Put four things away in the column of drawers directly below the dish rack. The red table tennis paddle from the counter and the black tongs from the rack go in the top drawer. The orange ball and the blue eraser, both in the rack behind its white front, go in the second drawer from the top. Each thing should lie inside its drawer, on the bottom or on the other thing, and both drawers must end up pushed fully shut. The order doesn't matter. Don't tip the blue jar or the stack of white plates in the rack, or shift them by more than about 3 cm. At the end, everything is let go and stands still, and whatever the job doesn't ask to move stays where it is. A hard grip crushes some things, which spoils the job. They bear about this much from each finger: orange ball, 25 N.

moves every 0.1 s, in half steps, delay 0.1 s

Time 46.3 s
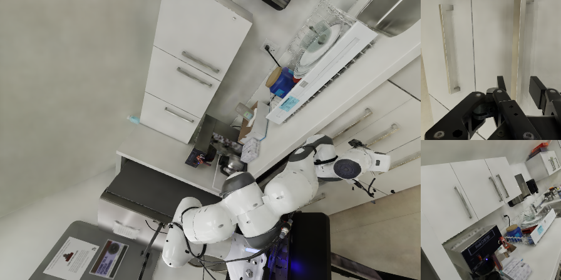C509 R513700430529572563533431564035e432570354

R540522535503500493500
R536526538501498492500
R532536539499498493500
R527538535499498493500
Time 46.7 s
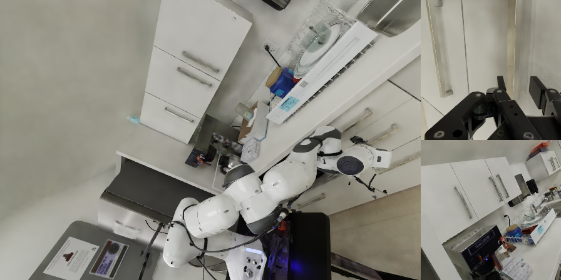C509 R518703436530571564534429562035e434572365

R527538530499498493500
R521528517499498493500
R514520502498498495500
R507514494498498495465
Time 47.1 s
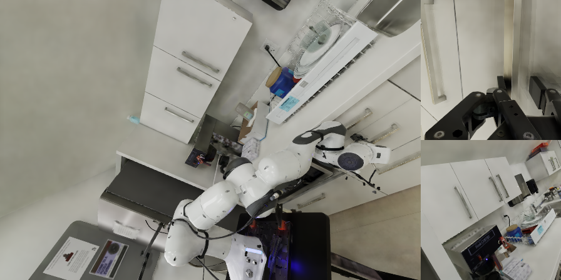C509 R521707442531571563533430563035e435573378

R503508497502498496465
R499508497502498496469
R501502503503500497480
R502500505503500497483
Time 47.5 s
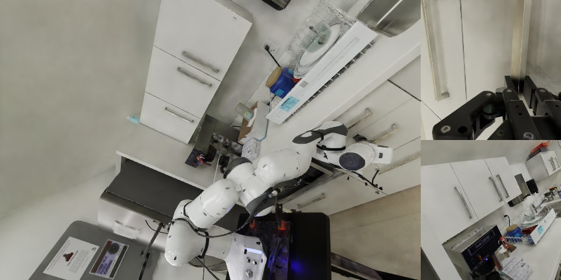C509 R521709440531572563532430564017e435574380

R502500505503500497483
R502500505503500497483
R502500505
R502500505
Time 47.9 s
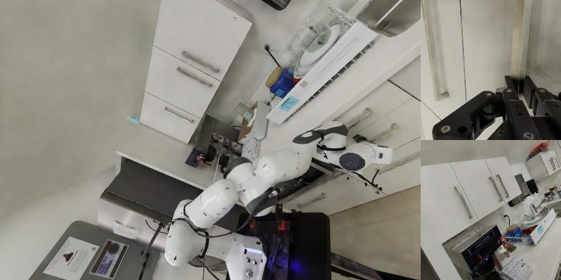C509 R521709440531572563532430564017e435574380

R502500505
R502500505
R502500505
R489500478
R476500452
R454500410
R435500368
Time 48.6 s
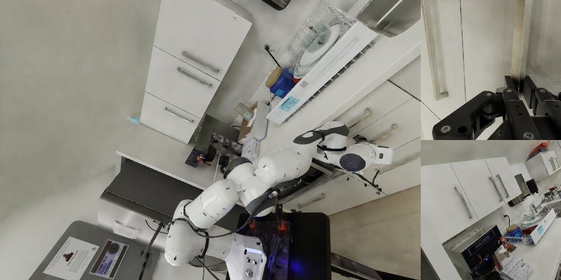C509 R521709440531571563531429564017e435573378

R419500333e500444356
R405502308e494434349
R399502297494502504490
R397502292491502505490
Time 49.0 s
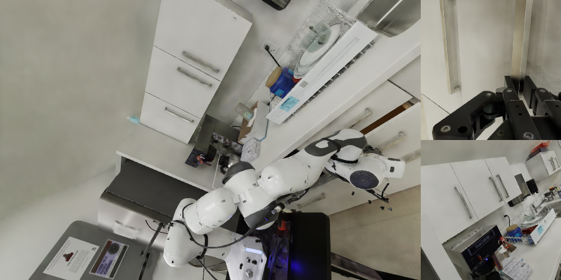C509 R514708426533567567528425560017e434570365

R397502292489502506490
R396502294489502506490
R397504296489502506490
R400504300489502506490e470438410
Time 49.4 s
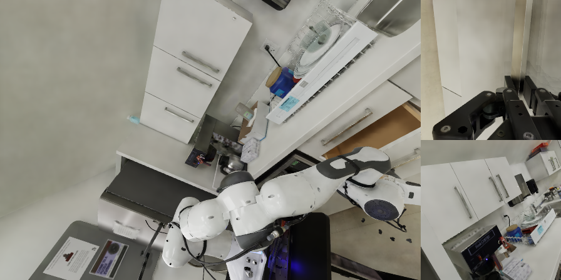C509 R503708403533566567528425560017e431564348

R402504309489502506490e471444423
R408504318489502506490
R423504350487504506490
R437504379487504506490
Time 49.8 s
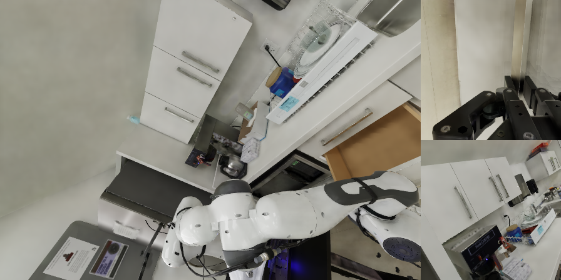C509 R492708381532566568528425560017e428559338

R454504417490504504490
R468504446490502504490
R478504465491502505490
R482504471491502505490
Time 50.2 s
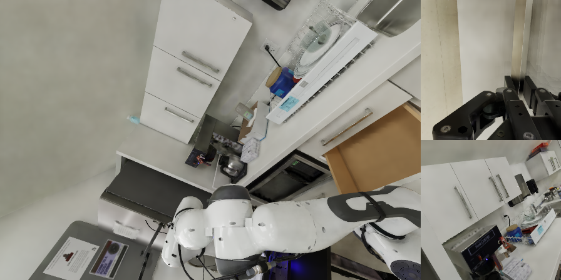C509 R488708372533567566529426561017e425556334

R481504473491502505490
R481504473491502505490
R481504473491502505490
R481504473491502505490
R481504473491502505525
R482504471491502505525
R479484455491502505524
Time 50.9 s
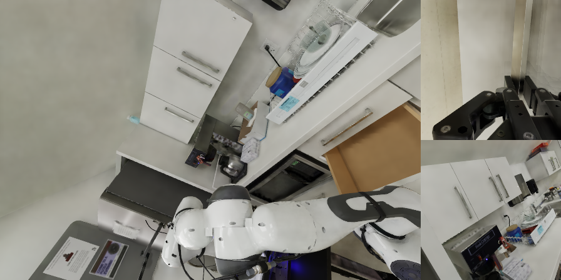C509 R488708371533568566529426561022e425556334

R471466445493500506515
R471420449487500510505
R471378460483500515500
R475338488472498521500
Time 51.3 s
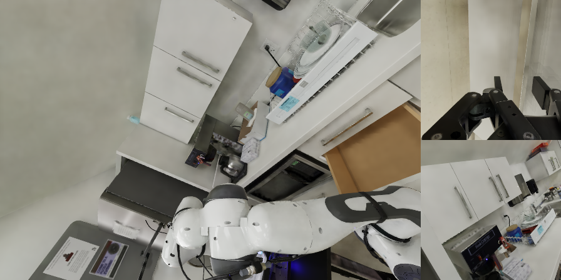C509 R491704363534571562529429565042e426550334

R475310514464496524500
R473302551459486522509
R464302578458478519509
R456316599458468513506
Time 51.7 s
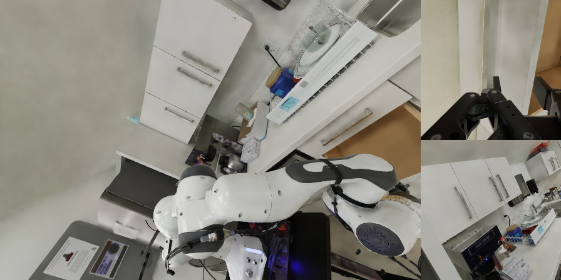C509 R497681364529581552530441575048e428527340

R449328604458460507500
R446340601458454502500
R446348595459452501500
R451352588457452500500
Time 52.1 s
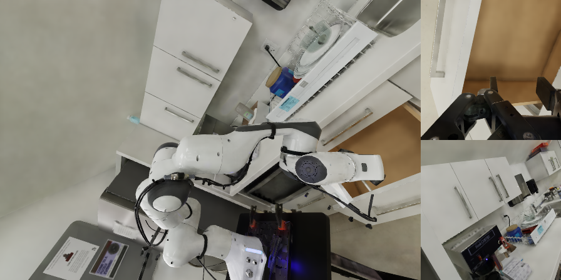C509 R499655383521589541512456589051e427502360

R457352586458454498500
R459354585458456496500
R462358584461456495500
R464368585463458496500
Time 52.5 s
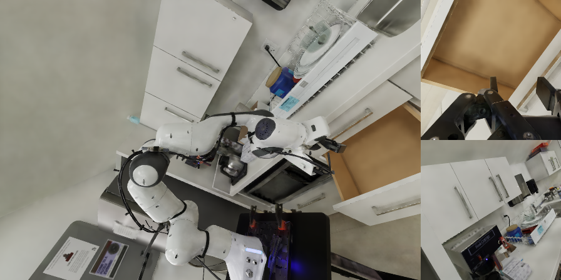C509 R501634401516595528487474596051e418486381

R464378585465458496500
R468392595467460497500
R475404604467460497500
R483420616467460495500
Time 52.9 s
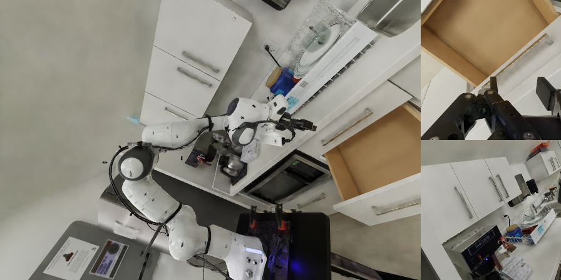C509 R502614420517597516464491593051e406476393

R495432625468460494500
R507450632471462492500
R516464636471464492500
R525474640471464492500
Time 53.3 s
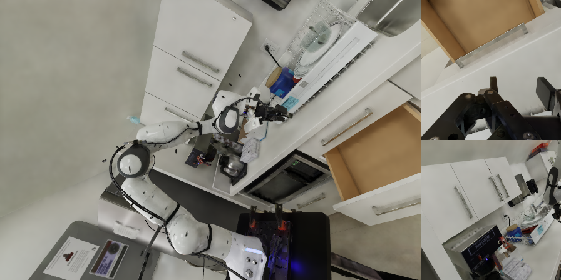C509 R502600444520598507444505583051e399474401

R535484642470464490500
R547496644470466490500
R556502644470470490500
R570512636473476491500
